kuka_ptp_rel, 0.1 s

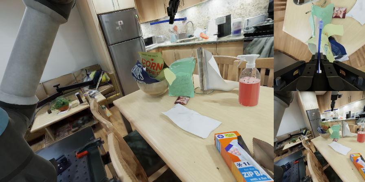R joints -181 -49 41 -85 -63 60, 779 233 477, 5 45 -89, -86 -43 -26, 3. Camera 229 -387 457, 35 86 -38, 86 -46 -24

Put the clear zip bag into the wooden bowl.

PTP_REL {A1 0.56, A2 1.86, A3 -3.94, A4 0.72, A5 1.42, A6 -0.96}
GRIP(0.2)
